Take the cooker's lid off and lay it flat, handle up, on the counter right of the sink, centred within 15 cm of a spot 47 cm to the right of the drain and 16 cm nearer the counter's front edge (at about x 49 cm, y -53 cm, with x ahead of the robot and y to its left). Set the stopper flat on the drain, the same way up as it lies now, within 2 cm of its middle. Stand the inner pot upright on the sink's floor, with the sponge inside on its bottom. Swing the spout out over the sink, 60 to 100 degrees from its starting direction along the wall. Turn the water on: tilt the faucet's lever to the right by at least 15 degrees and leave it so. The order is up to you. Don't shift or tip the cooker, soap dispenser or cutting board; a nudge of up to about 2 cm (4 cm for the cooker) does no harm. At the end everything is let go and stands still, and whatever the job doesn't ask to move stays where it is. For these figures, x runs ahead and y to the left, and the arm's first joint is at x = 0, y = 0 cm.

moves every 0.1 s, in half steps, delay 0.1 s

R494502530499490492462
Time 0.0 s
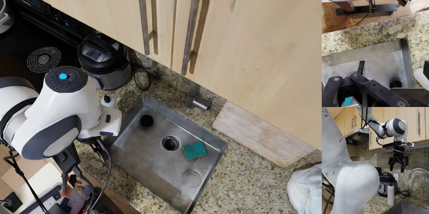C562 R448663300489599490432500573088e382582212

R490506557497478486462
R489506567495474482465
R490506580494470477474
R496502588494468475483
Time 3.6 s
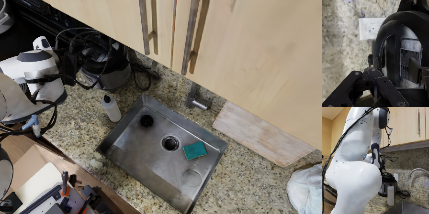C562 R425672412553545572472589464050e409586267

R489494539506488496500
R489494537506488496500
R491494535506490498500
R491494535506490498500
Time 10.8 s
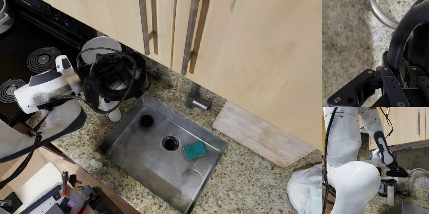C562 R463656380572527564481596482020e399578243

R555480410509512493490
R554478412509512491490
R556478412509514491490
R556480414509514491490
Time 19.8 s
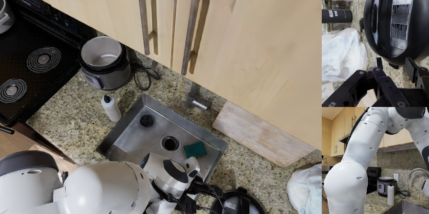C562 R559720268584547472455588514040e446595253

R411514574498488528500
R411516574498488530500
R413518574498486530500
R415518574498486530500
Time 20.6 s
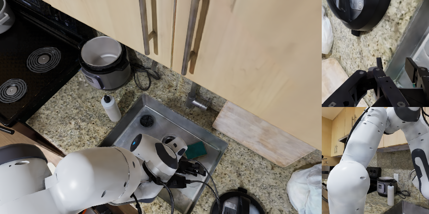C562 R542728291573566481434575508040e443594257

R418530578498482530500
R420534579500482530500
R422536579500482532500
R426536581500480532500
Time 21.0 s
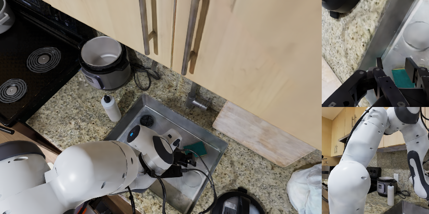C562 R532733301565575485425566503040e443594258

R432534583500480530500
R434534588500480528500
R434536590502480528500
R435536592502478528500
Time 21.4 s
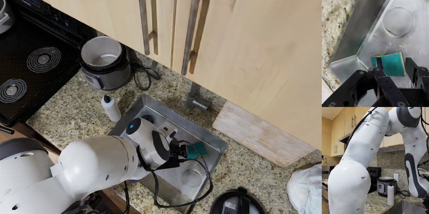C562 R524738311555583489417555498040e444596261

R435536592502478528500
R435536592502478528500
R438534590504478528500
R438534590504476528500
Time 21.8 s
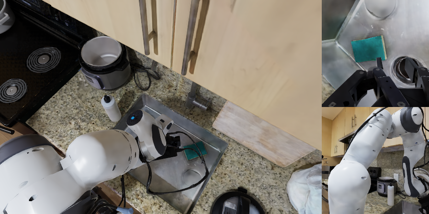C562 R515744323545589493411544491040e447600264

R440534588504476528500
R440534586504476528500
R440534586506476526500
R440534586506476526500
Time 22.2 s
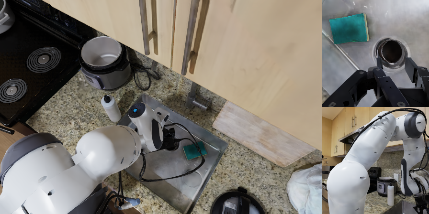C562 R507749334534594498407533484040e450604266

R440534586504476526500
R440534586504476526500
R440536586504476526500
R440536582502476524500
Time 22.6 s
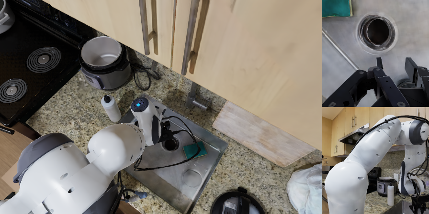C562 R499755346522597503406522476040e455610268

R438536582502476524500
R438534582502474524500
R440532578502476524500
R454524561501480518500
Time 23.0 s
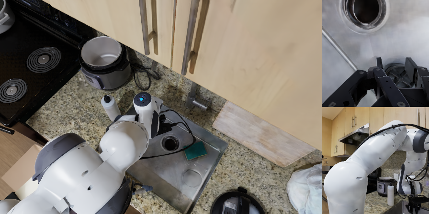C562 R491760357511599507406513468040e459617271

R458520551501482516500
R463516543501482514500
R463512539501484514500
R463510536501484512500
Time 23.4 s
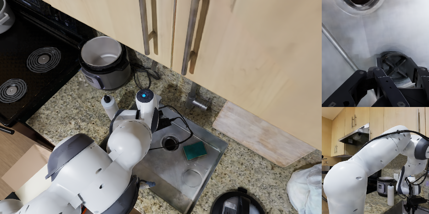C562 R487764364504600509408507462040e462624272

R466508532499486512500
R468506528499486510500
R468504526499488510500
R468502524499488508500
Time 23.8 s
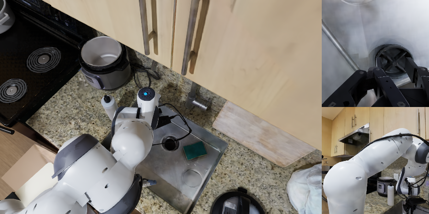C562 R485766367500600510409504460040e463627273

R468502522499488508500
R471502520499488508500
R473500514499488508500
R475498510500490506500
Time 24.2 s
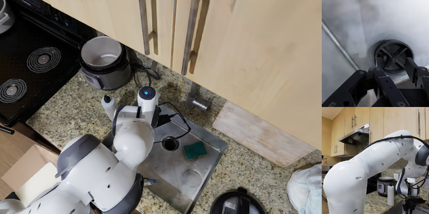C562 R484767369498599510409503458040e464629274

R477496508498490506500
R477494506498492504500
R477494506498492504500
R479494507498492504500
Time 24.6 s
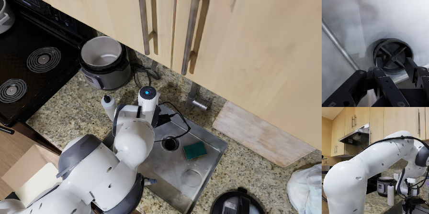C562 R483767370497599510410501457040e464630274

R486496503498494502500
R494496502
hold
R502498498
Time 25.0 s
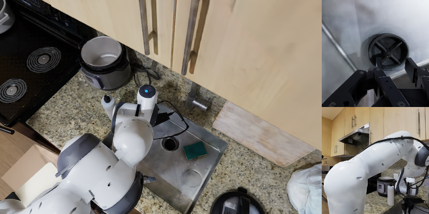C562 R480766371494599510411500454040e464630275

R504498496
R504498496
R504498496
R504498496
R502498496
hold
